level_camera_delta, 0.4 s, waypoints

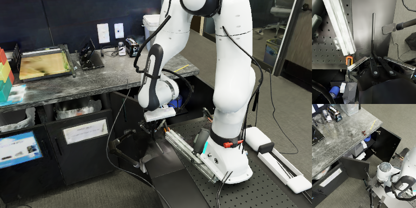R -19 776 857, 2 99 -10, -92 -3 -39, 9. Camera 1097, 0 57 82, 100 0 0

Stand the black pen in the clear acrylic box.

R519427644493469525491
